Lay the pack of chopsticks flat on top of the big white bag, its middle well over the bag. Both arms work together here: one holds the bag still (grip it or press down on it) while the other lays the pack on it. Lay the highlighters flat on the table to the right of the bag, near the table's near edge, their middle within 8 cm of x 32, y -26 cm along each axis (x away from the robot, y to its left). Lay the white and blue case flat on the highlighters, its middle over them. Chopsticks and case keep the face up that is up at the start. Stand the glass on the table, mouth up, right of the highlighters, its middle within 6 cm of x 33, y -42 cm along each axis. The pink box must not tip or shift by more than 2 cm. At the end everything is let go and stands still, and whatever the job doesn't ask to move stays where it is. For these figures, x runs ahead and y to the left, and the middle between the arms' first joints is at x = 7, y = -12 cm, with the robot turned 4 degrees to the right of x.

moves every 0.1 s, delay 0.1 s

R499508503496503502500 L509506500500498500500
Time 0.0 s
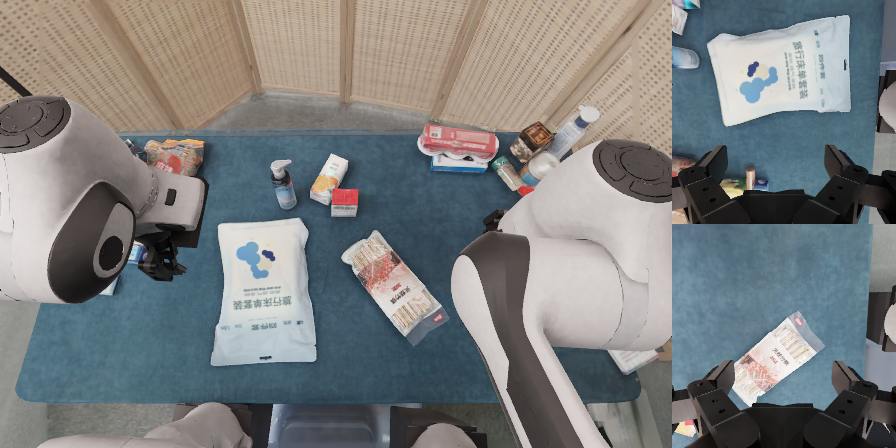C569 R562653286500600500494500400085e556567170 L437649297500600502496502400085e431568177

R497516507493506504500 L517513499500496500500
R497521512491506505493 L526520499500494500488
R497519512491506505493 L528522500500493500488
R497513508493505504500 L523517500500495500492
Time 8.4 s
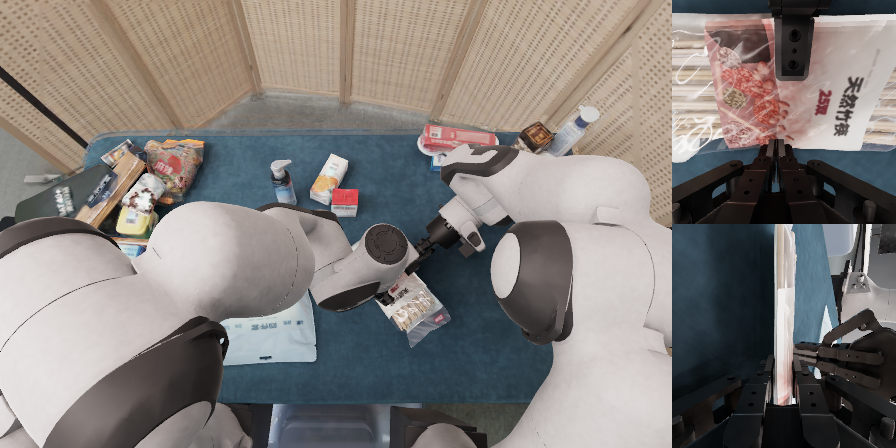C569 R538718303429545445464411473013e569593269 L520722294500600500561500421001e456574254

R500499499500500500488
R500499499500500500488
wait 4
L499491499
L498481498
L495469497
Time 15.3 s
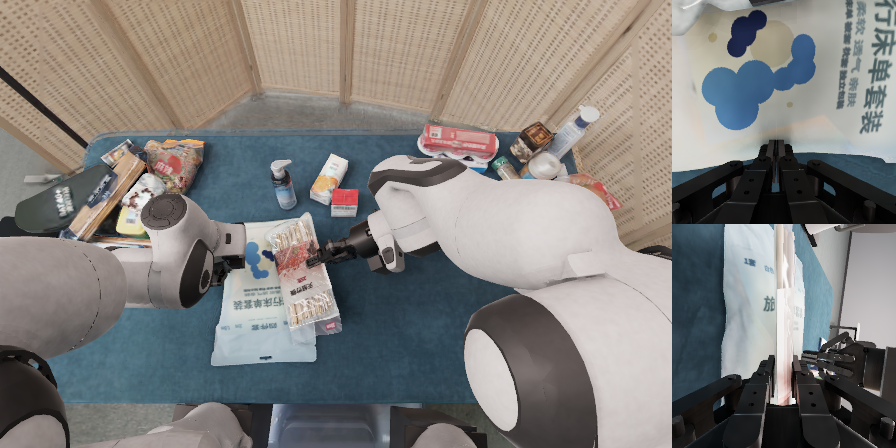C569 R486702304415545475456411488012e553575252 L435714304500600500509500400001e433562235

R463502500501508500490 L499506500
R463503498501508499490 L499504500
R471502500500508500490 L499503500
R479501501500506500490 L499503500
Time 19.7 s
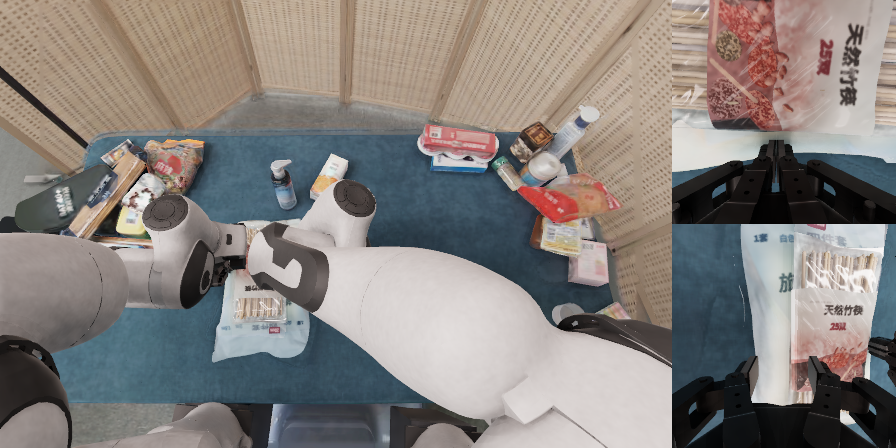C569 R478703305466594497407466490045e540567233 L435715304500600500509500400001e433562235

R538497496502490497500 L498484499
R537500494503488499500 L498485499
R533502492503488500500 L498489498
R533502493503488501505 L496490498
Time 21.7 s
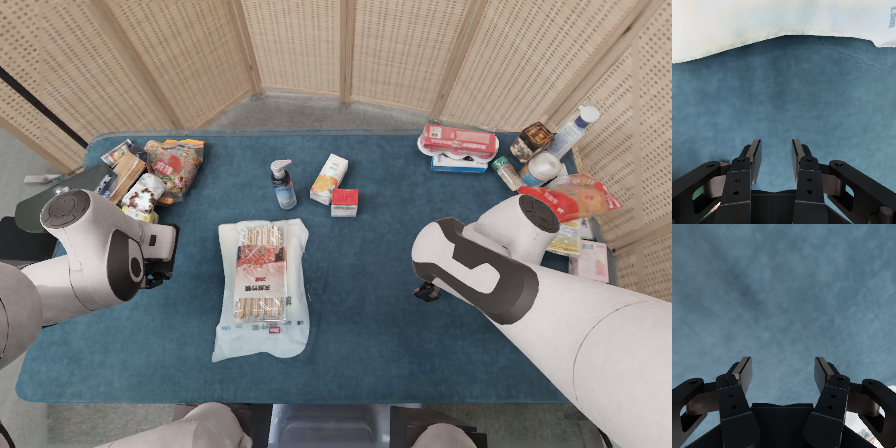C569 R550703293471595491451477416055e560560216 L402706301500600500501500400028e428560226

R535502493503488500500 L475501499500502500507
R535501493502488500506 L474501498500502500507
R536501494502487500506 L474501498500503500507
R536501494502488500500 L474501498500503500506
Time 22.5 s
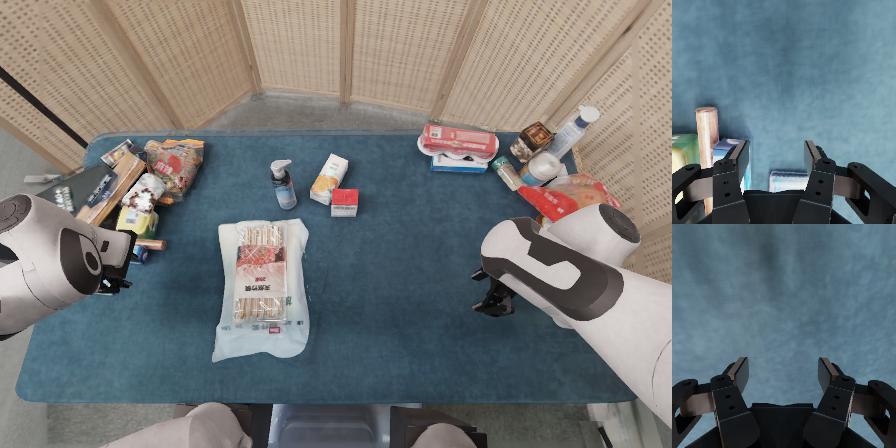C569 R579703287473596489486484402061e565560216 L380707300500600500495500400049e422562231

R536502493503487500500 L475501498500502500507
R535502493502488500500 L475501499500502500505
R535502494502488500506 L476501499500502500507
R536502494502487500506 L476501499500502499507
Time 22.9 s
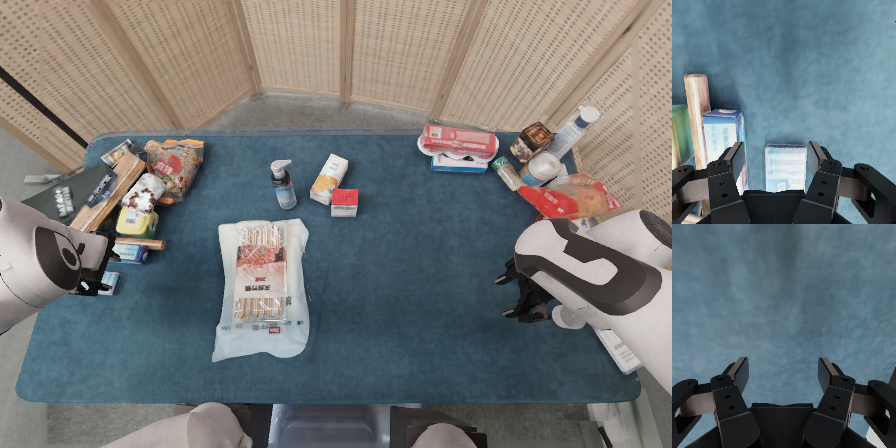C569 R593703285474596489504489401062e568561218 L369707299499600499492499400057e419563234

R536502493502488501500 L477501498501502499506
R536502493502488501500 L478501499501501500506
R537502494502488500500 L479501499500501500506
R536502494502488500500 L480501500500502500506
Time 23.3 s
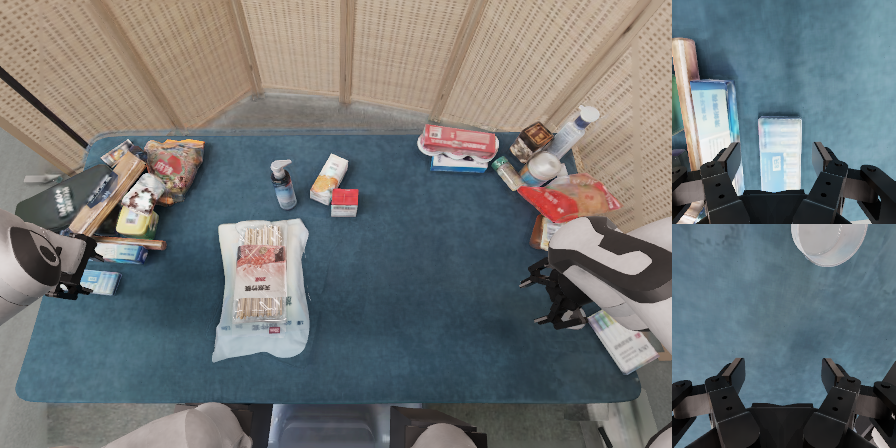C569 R608704282475596488522494403067e570562222 L360708298500600500490500401066e416564236

R535502493502488500500 L481502499
R534502493502488500500 L485504499501501499500
R531502494502489500500 L489505500
R518501497501494500500 L494502501
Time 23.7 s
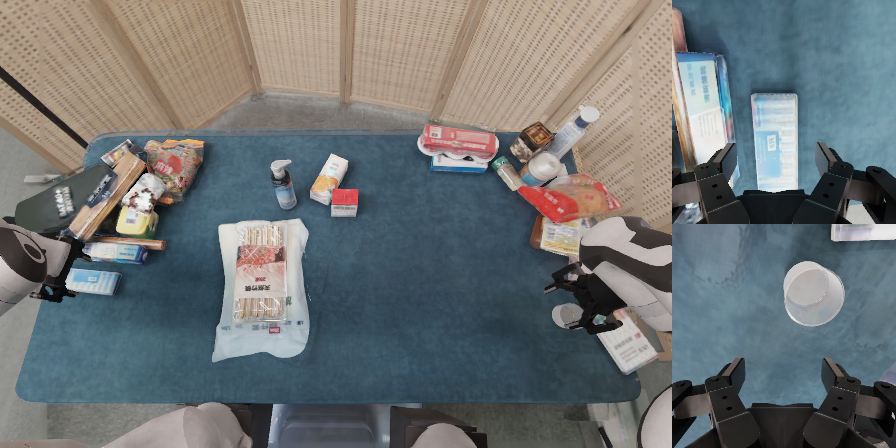C569 R622704280476596488539498408067e573564226 L352709297500600500488500401069e413566239

R514503498501495500505 L495503501500501500507
R514504498501493500505 L495504500500501500507
R518505497501494500500 L494506500
R515504497501495500500 L494504500
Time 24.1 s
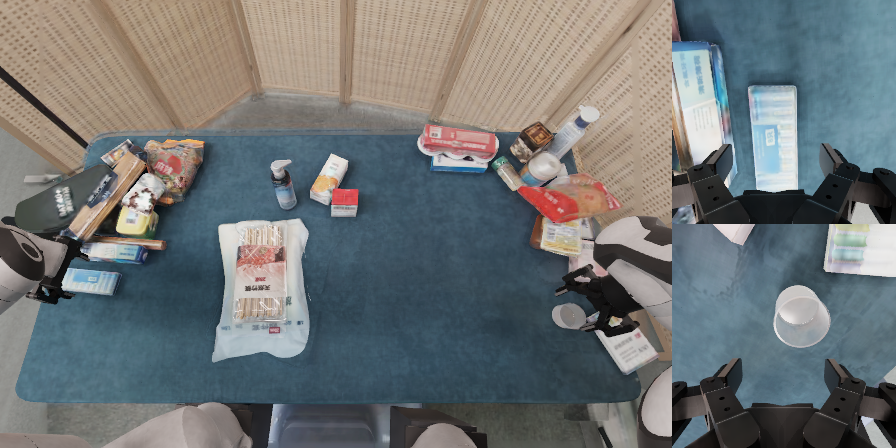C569 R628705278477597487547499412072e575565229 L350711297500600499487499401076e411567241

R507502499 L498502501
R504505500 L499503501
R504508500 L500505501
R505510500 L499506501
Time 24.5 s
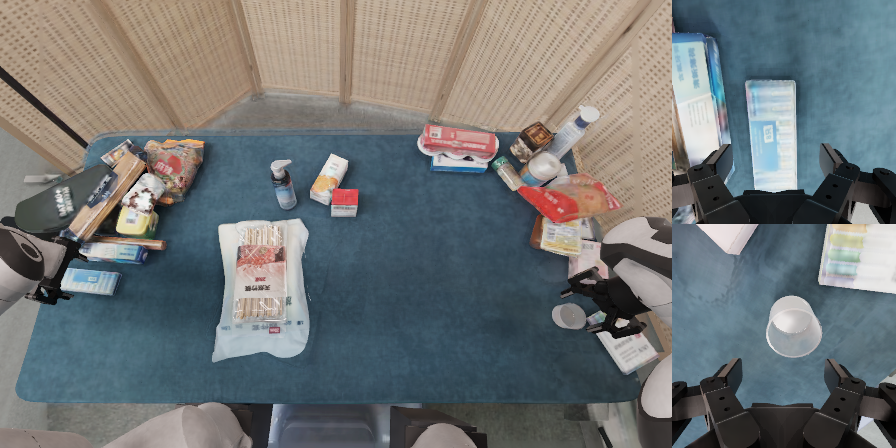C569 R631706278477597487550500413072e576566230 L349712297500600499487499401076e410568242

R504509500 L499505501
R503508501 L499504501
R503507500 L499504501
R503504500 L500502501
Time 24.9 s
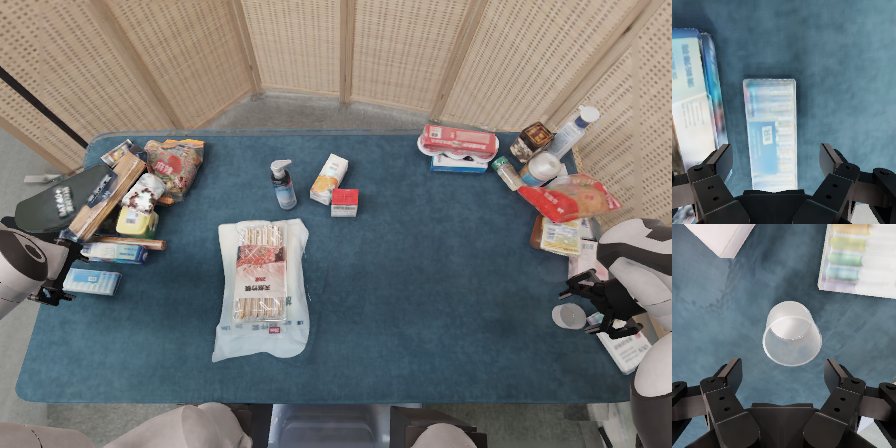C569 R632709278477597487550500413072e577567233 L348714297500600499487499401076e409569244

R503502500
R502501501
hold
hold
hold
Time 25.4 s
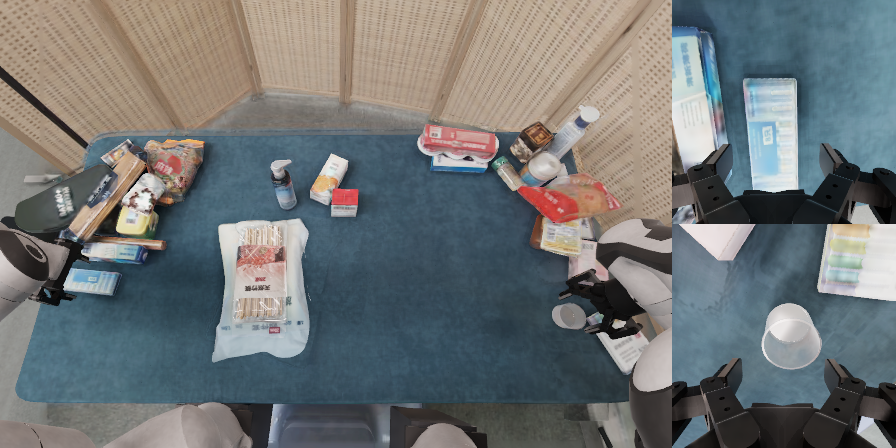C569 R632709278477597487550500413072e577567234 L348715297500600499487499401076e409569244

hold
hold
hold
hold
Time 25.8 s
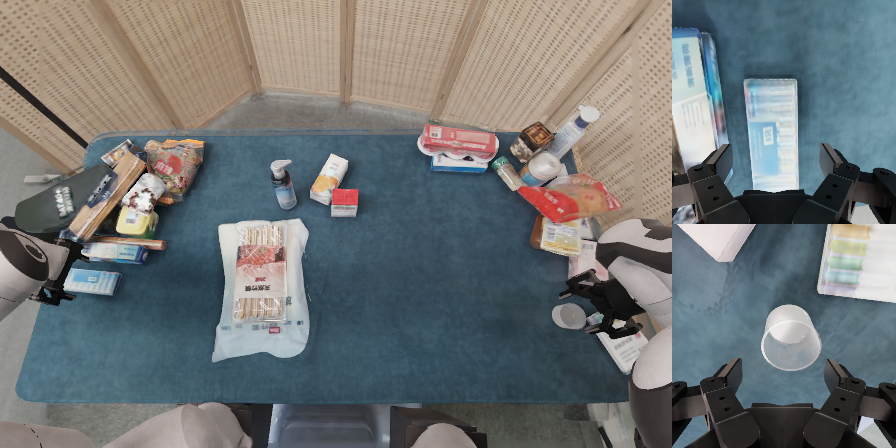C569 R632710278478597487550500413072e577568235 L348715297500600500487500401076e409570245

hold
R504506498 L496506501500498500490
R508512496 L492512502500496500490
R506519497 L492520502500497500493
R501521500 L497522502
R498517502 L500517501
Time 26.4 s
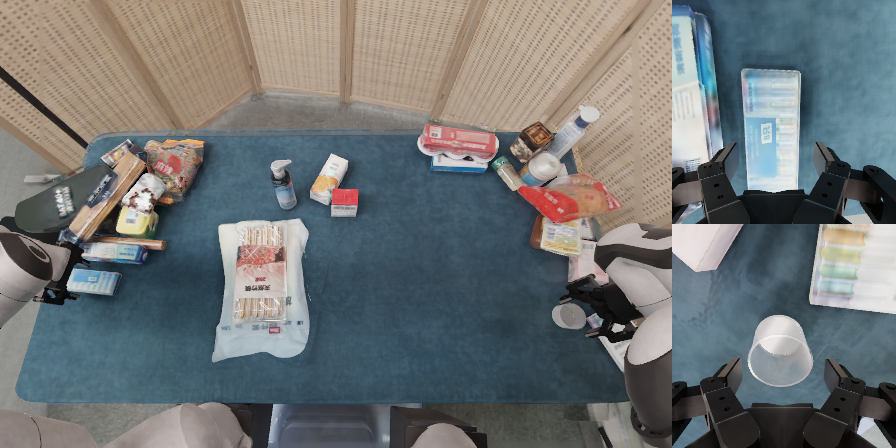C569 R634715276478597487550500413072e579570238 L346720297500600500491500400066e406572248

R500513501 L499511501
R501505500500500500460 L498505501500500500460
R501501500500500500460 L499502501500500500460
R500499501500500500460 L499501501500500500460
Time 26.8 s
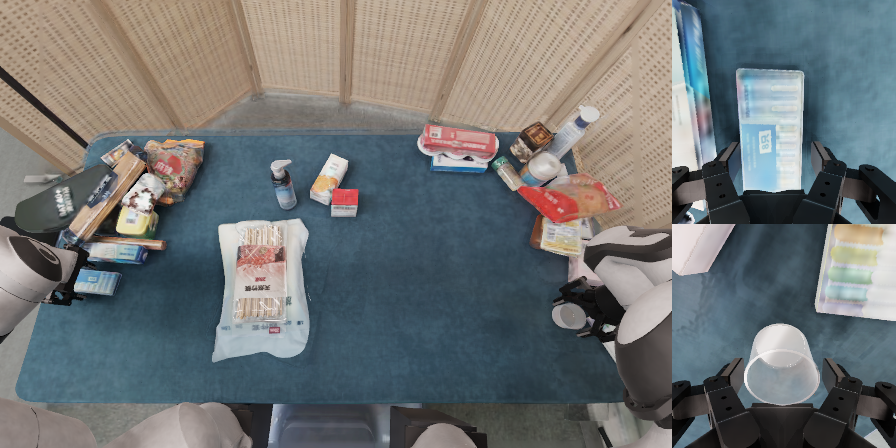C569 R634720277478597487550500413064e581572242 L346724297500600500491500400057e404574250

R500499501500500500460 L499501501500500500460
R499499500500500501460 L499501501500500500460
R499499500500500501460 L499501501500500500460
R500499500500500500460
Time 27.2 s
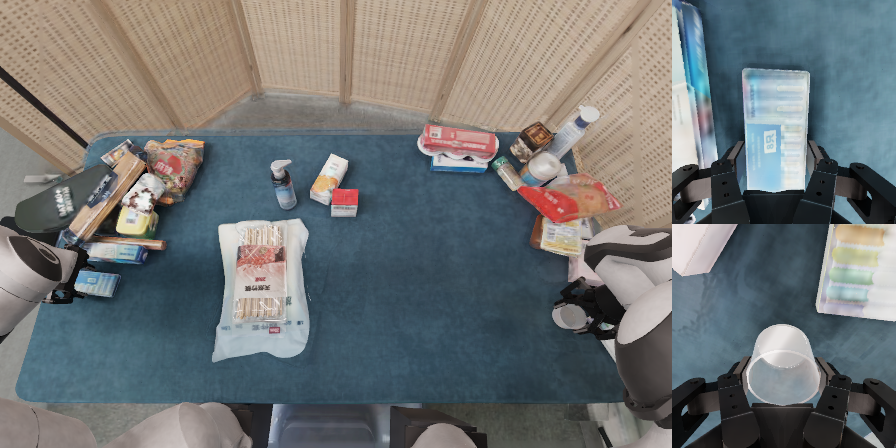C569 R634720277477597487550500413053e581572242 L346724297500600500491500400052e404574250

hold
hold
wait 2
R498489498 L501492500
R497479495 L502483500
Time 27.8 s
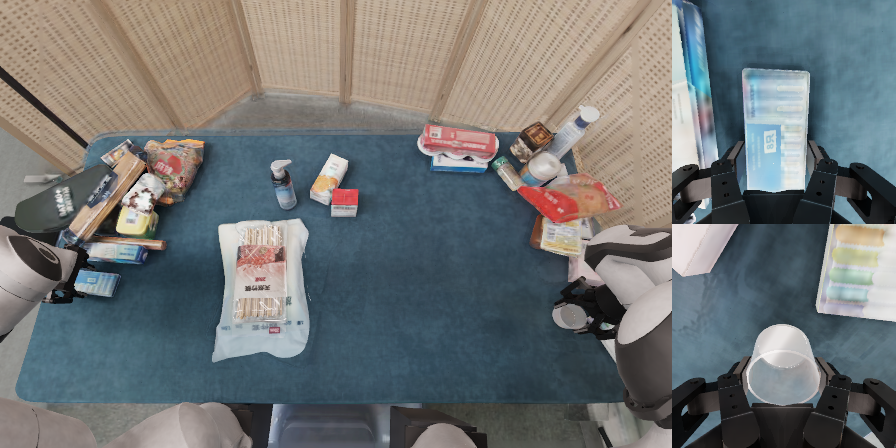C569 R634719277478597487550500413053e580572241 L346724297500600500491500400052e404574250

R495468493 L504469499
R495465491 L506461497
R497480494 L505470497
R499495497 L503483498
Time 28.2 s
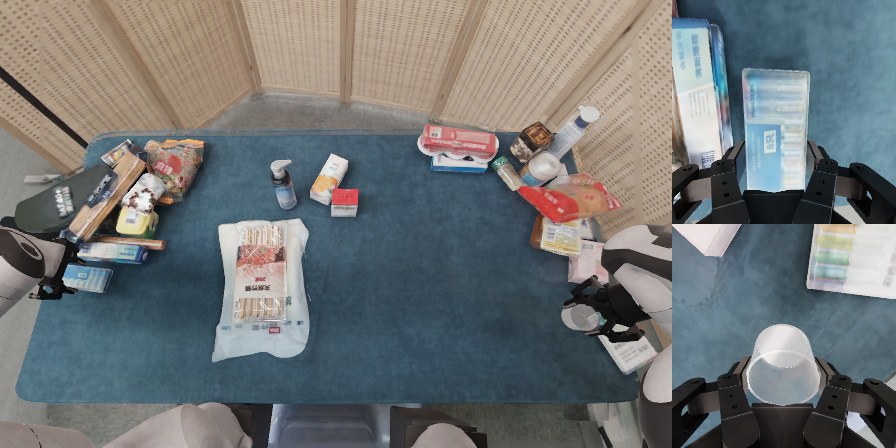C569 R633707275477597488550500413053e577566231 L347712298500600501491501400052e409569244

R501505499 L502493498
R501503501 L502492498
R500498502 L502490498
L502490498
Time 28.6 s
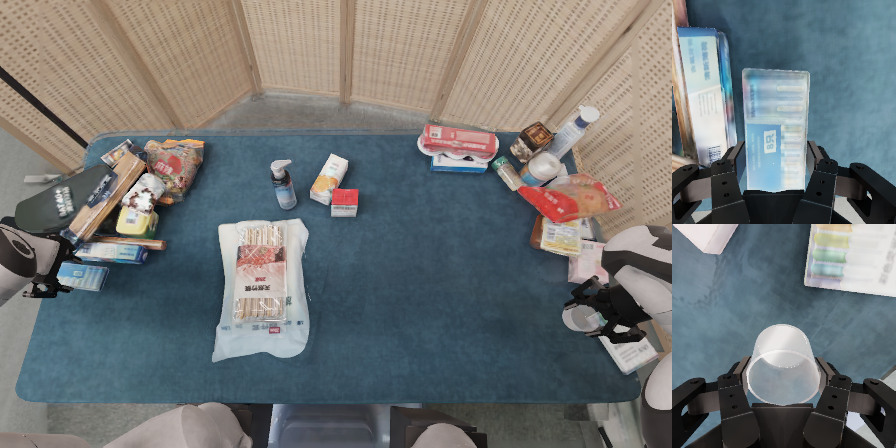C569 R633708274478597487550500413053e577566231 L347708298500600500491500400052e411567241

L502491498
L502492498
L502494498
L502497498
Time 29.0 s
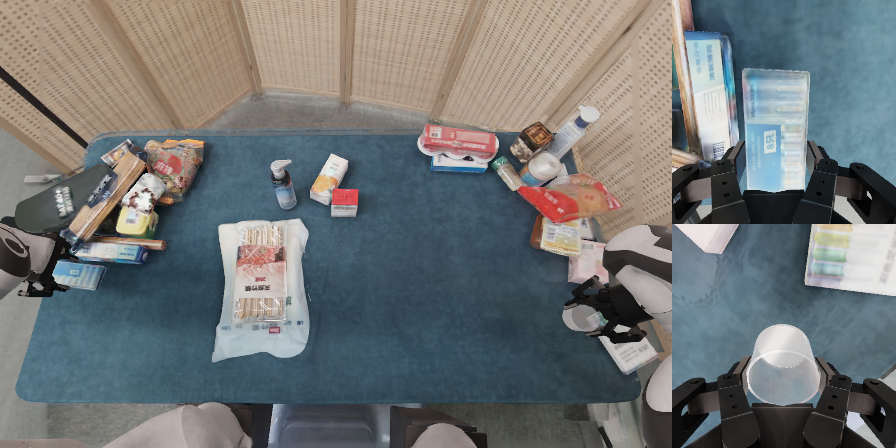C569 R633707274478597487550500413053e577566230 L348706298500600500491500400052e412566239

L502499499
L501499499
L501498499
L501498499
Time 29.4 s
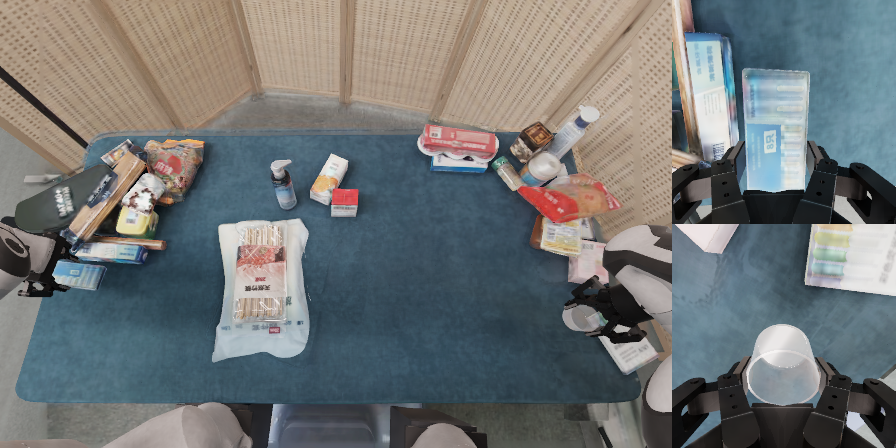C569 R632707274478597487550500413053e577566230 L348706298500600500491500400052e412566238

hold
hold
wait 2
R492500498500499500490 L509500499500502500490
R484501497500497500490 L519499499500504500490
